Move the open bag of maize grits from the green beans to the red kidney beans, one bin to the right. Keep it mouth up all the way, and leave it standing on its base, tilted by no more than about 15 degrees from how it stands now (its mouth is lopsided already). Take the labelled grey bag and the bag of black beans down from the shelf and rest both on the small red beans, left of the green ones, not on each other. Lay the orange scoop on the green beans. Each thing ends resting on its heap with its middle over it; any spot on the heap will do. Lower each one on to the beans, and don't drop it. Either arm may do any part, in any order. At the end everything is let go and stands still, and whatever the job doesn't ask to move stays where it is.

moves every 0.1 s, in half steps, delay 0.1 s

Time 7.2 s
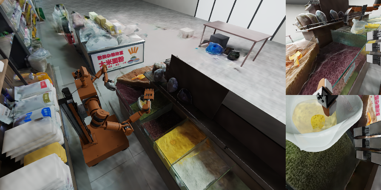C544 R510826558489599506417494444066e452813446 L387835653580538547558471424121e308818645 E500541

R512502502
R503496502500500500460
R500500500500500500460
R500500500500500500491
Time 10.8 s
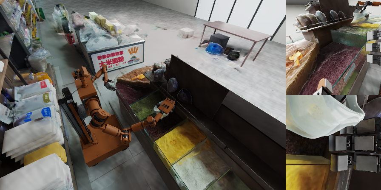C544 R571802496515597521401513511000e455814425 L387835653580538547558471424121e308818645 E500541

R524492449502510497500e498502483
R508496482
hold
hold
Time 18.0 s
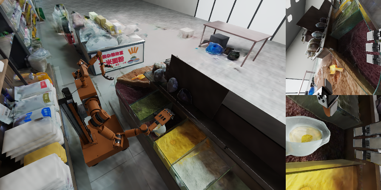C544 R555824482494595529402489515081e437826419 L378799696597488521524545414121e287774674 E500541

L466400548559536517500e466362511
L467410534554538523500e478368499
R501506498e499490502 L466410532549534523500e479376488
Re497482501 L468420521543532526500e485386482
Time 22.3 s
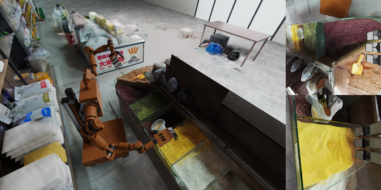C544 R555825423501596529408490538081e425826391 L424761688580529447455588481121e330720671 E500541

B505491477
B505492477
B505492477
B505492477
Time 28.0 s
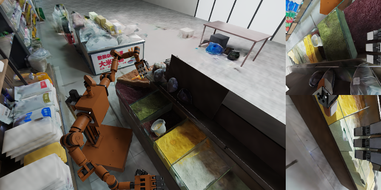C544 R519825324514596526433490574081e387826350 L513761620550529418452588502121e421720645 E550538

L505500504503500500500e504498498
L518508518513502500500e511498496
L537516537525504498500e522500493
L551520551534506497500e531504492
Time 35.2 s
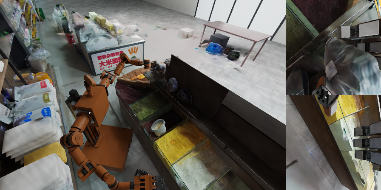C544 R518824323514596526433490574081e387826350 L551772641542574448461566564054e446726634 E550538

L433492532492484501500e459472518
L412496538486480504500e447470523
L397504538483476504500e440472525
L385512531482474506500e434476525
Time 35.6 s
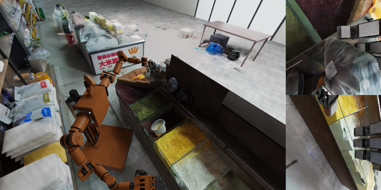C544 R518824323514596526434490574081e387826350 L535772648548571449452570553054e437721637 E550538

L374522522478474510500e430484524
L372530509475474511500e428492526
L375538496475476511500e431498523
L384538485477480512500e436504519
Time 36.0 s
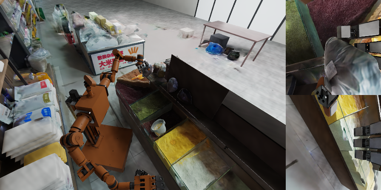C544 R518824323514596526433490574081e387826350 L508777652554567448439573530054e423718643 E550538

L396538477480484512500e446508517
L414532474481488510500e457510513
L439524477485492508500e468510510
L463514484492496503500e483506504
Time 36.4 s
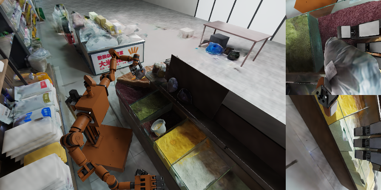C544 R519824324514596526433490574081e387826350 L486785648555563445430571512054e411720646 E550538

L485504493e493502502
hold
hold
hold
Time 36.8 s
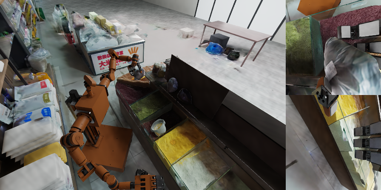C544 R519824324514596526433490574081e388826350 L483786647555562445430570509054e409721647 E550538

hold
L499506504500498503500e504504501
L494526513502492501500e507512504
L489554525503484500500e506524508
L480578533504480501500e509536511
L470598538507478504500e511546512
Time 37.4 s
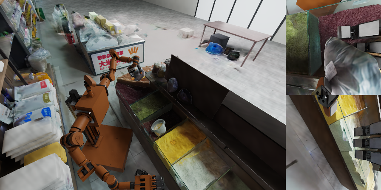C544 R519824324514596526433490574081e387826350 L482794651560563451429571504054e410725648 E550538

L461612540509476505500e512554510
L449620538513476506500e513560509
L439624532518478507500e515564507
L431622525519482506500e515566505
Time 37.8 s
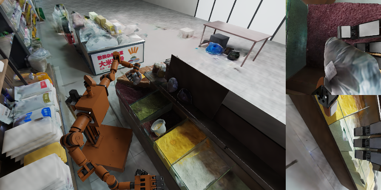C544 R519824324514596526433490574081e387826350 L473818660566568468428569498054e413736650 E550538

L426616519522488505500e513564500
L428602510523494504500e517562499
L429590503523500504500e517558496
L436576498520504504500e516552493
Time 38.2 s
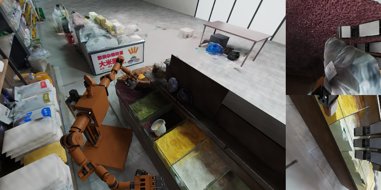C544 R519824324514596526433490574081e387826350 L458842663566574486426567503054e416750650 E550538

L446560493517506501500e515546492
L454546492516508500500e512540492
L464534493511508499500e512532492
L474524494508508499500e511522493
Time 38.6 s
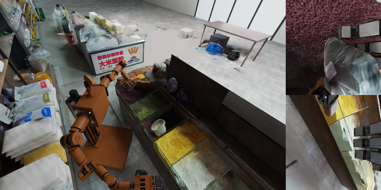C544 R519824324514596526433490574081e387825350 L447854663566575493426566514054e419760648 E550538

L485512495506504500500e507514495
L497504497e504506498
hold
hold
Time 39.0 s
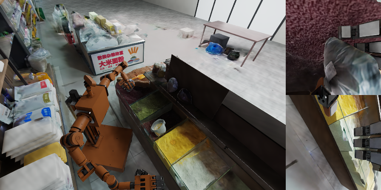C544 R519824324514596526433490574081e387825350 L444856661566575493427566518054e420762647 E550538

hold
hold
L499510502
L499522502
L498528499
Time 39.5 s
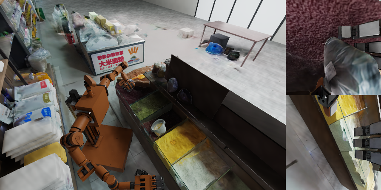C544 R519824324514596526433490574081e387825350 L444858662567574494427566518054e420763647 E550538

L498528499
L500522500
L498524499
L498530496
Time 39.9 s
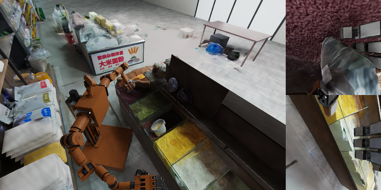C544 R519824324514596526433490574081e387825350 L444861664568574497428567519051e422767646 E550538

L503520487499502502535
L508508478497502503535
L509504474497502503535
L509504474497500503529
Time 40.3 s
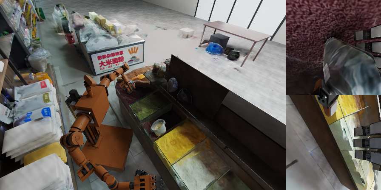C544 R518824323514596526434490574081e387825350 L447865660568573495429568520095e423770645 E550538

L503492484497500503507
L500478494
L500474497
L498474499
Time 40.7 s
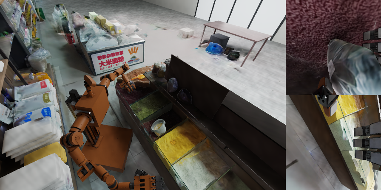C544 R518824323514596526434490574081e387825350 L448862658567574495428567519111e424770645 E550538

L498474499
L498474499
L498478499
L500478497
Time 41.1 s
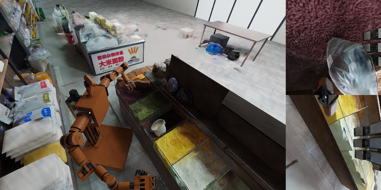C544 R518824323514596526434490574081e387825350 L448856658567574495428567519111e423766646 E550538

L500474497
L498474499
L498474499
L498474499
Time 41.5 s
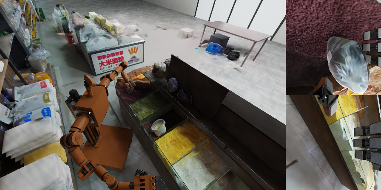C544 R518824323514596526434490574081e387825350 L448851658567574495428567519111e422762647 E550538

L498474499
L500474497
L501480498e502480501
L500492500e506486500
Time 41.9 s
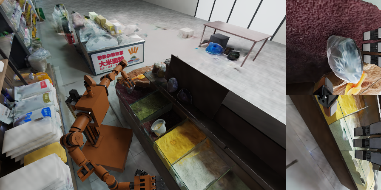C544 R518824323514596526434490574081e387825350 L447845658567574495428567519111e421759648 E550538

hold
hold
hold
hold
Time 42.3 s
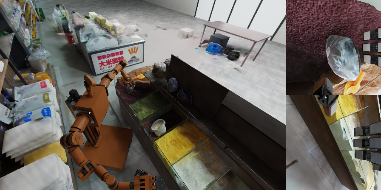C544 R518824323514596526434490574081e387825350 L447843658567574495428566520111e421757648 E550538

L497498500499498502500e499498502
L493492502497490500500e493490502
L489484507493482499500e488480505
L486476507487474497500e478470507
L489468504483468496500e474464509
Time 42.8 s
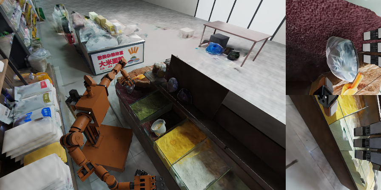C544 R518824323514596526434490574081e387825350 L446842658568574498427567510111e419754649 E550538

L493462496480464493500e469460508
L501454490477464491500e467456508
L508448481472466487500e466450506
L518438476472468484500e465446504
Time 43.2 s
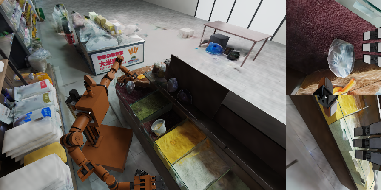C544 R518824323514596526433490574081e387825350 L446833657572569504433571479111e412746650 E550538

L522436471472474484500e467450501
L528434466471478481500e467454498
L530432468474482481500e470458498
L529440472479488485500e477466496
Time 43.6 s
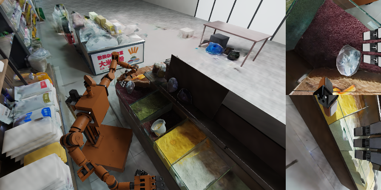C544 R518824323514596526433490574081e387825350 L451819651579561505448571453111e406736650 E550538

L522454477483492489500e484474497
L513472485491496492500e488484498
L504488495e496494499
hold
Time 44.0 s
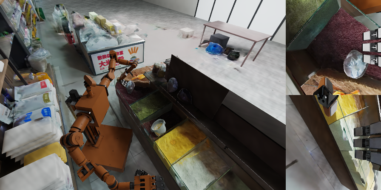C544 R518824323514596526433490574081e387825350 L455811647583555504456570444111e402731650 E550538

hold
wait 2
L512502495498500496500e504504501
L552504482495502488500e521518503
L603506462491504477500e544538503
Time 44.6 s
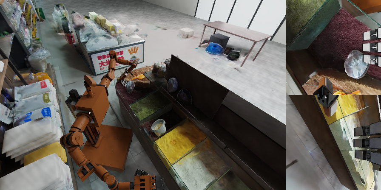C544 R518824323514596526433490574081e387825350 L457811646585553503458571443111e404732650 E550538

L646504440486504464500e561556502
L678498415477502456500e576572497
L702484391468498449500e590586487
L710466372458492445500e596598474
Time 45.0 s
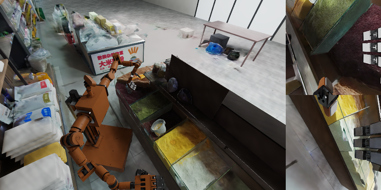C544 R519824324514596526433490574081e388825350 L490811632596527497478571433111e417745649 E550538

L709442361449488446500e600604460
L691432363441480449500e598612444
L673422375433474456500e590612429
L652418396426470463500e580608416
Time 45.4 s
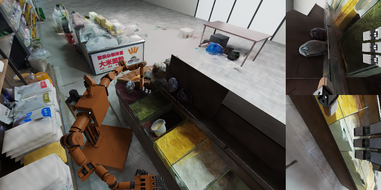C544 R519824324514596526433490574081e387825350 L533798604599488508512541410111e437767640 E550538

L630424422423468471500e568602408
L610440449420466479500e555592402
L589464473424466490500e545578401
L571486487429470497500e533566405
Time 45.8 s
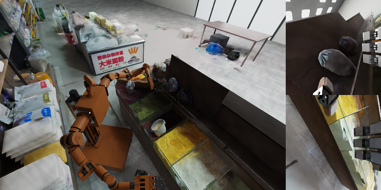C544 R518824323514596526433490574081e387825350 L561783589589483542539482410111e451788621 E550538

L555504497438474502500e524554416
L540516500449478504500e514540431
L527518499462484505500e508530447
L514514502479492503500e505516470
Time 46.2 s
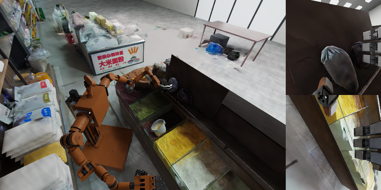C544 R518824323514596526434490574081e387825350 L572783588579507560554448434111e456798604 E550538

L506506500492498501500e502506488
hold
hold
hold
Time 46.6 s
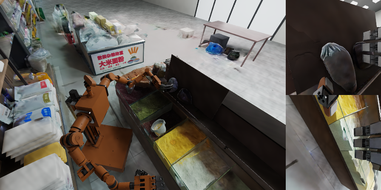C544 R518824323514596526434490574081e387825350 L573785588578512561557445439111e457800601 E550538

hold
L512500502499498502500
L522500505497498503500
L528498508497498503500
L528500508497498503500
L525500508495498503500
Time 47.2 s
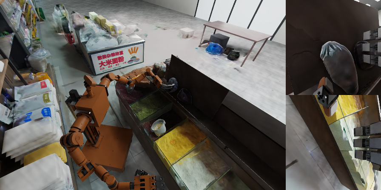C544 R518824323514596526433490574081e387825350 L577786589577515562558445441111e460796600 E550538

L525498508495498503500
L528498508497498503500
L523498507497498503500
L521498510
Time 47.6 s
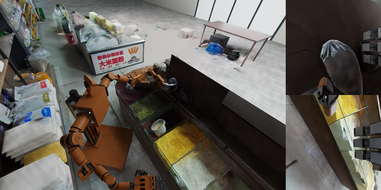C544 R518824323514596526433490574081e387825350 L582786591576519563561444443111e463791600 E551538

L522498511
L524500512
L525500514
L524500515
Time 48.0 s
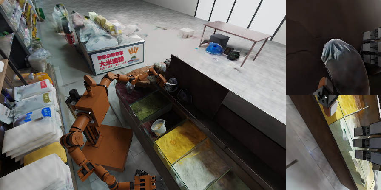C544 R518824323514596526433490574081e387825350 L587787593575519563561444444111e466785600 E551538

L522498514
L524498512
L519500511
L511498499500500500485
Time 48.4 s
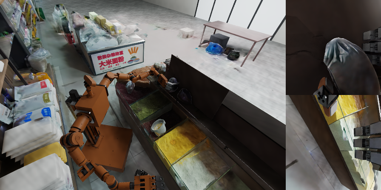C544 R518824323514596526433490574081e387825350 L592787596576519563561444444111e469777600 E551538

L508496491500500500485
L510496485500500500480
L511496481501500498478
L508496488501498498491
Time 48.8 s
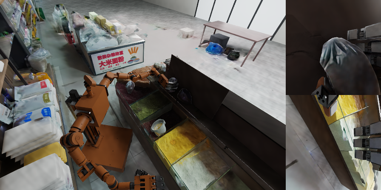C544 R518824324514596526433490574081e387825350 L594787595575520563562445444076e470775600 E551538

L503500497
hold
hold
hold
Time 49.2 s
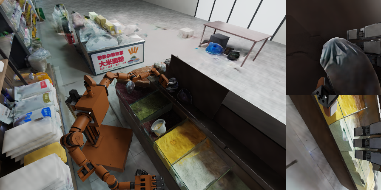C544 R519824324514596526433490574081e388825350 L594787594574519564562445444068e470775599 E551538

L498486499
L497476497
L497472497
L497468497
L497466497
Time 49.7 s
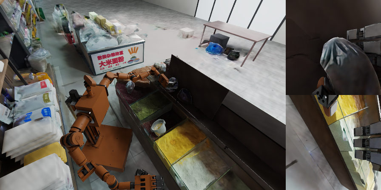C544 R519824324514596526433490574081e388825350 L594784594574521564563446444068e470775599 E551538

L497468497
L495470496
L494468495
L494468495
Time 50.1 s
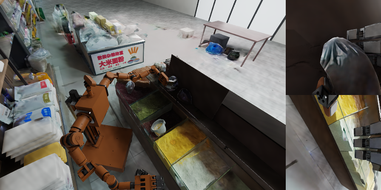C544 R519824324514596526433490574081e388825350 L592779593574521564563446444068e471774599 E551538

L493470496
L493470496
L494468495
L497476497
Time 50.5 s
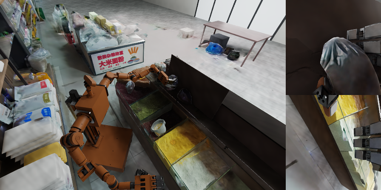C544 R519824324514596526433490574081e388825350 L591773592574521564563446444068e471774599 E551538

L500488500
L500496500
L500496500
L500496500
L501494498
hold
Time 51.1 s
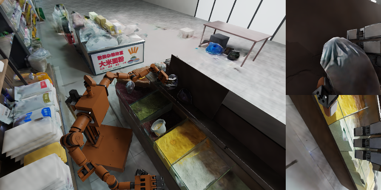C544 R519824324514596526433490574081e387825350 L590771592574520564563446444068e471774599 E551538

hold
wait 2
L495500509498500499500e498502506
L480502530494500498500e489516516
L459502554488500495500e477532533
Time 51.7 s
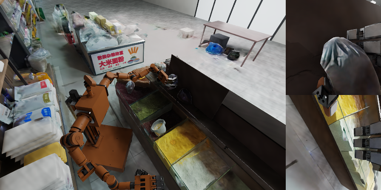C544 R518824324514596526433490574081e387825350 L590771593575520563562445445068e470775601 E551538

L435496576487502491500e463546547
L411490590492502488500e450552560
L390480590497504485500e438554568
L370466579503510481500e428546573
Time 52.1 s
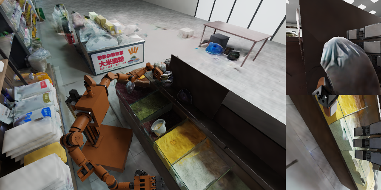C544 R518824323514596526434490574081e387825350 L575768608577519561556436448068e462784610 E551538

L356460556511514483500e424534574
L349456527520520483500e424524572
L352460498527524486500e425510567
L362468471530528489500e434500559
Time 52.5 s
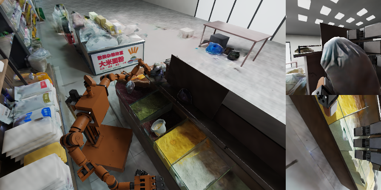C544 R518824323514596526433490574081e387825350 L543758618586502552540435436068e446791625 E551538

L375480456532530490500e443492548
L399492452530526496500e455490537
L425498459523520498500e468488528
L456502475514512499500e481494516
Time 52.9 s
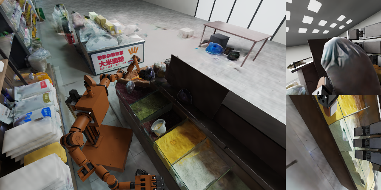C544 R519824324514596526433490574081e388825350 L518753610594488532522449417068e434789635 E551538

L484502491506504500500e493498505
hold
hold
hold
